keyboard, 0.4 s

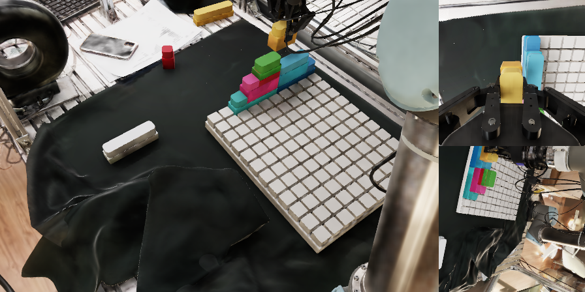R 160 557 752, 0 100 0, 58 0 -82, 32. Camera 716, 1 80 60, 100 -2 0

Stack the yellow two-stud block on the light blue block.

> d3 s11 x31
